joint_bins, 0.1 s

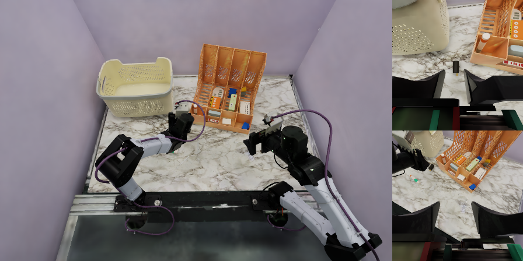R joints 26 33 44 -35 -1 0, 209 -195 236, 81 41 -41, 45 -89 0, 85. L joints -40 93 46 14 -39 -17, 374 123 95, 90 7 -42, 4 -100 -9, 52. Camera -173 45 944, 50 -1 -86, -1 -100 0

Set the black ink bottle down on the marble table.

129 128 128 128 129 128 255 128 128 123 133 128 128 156
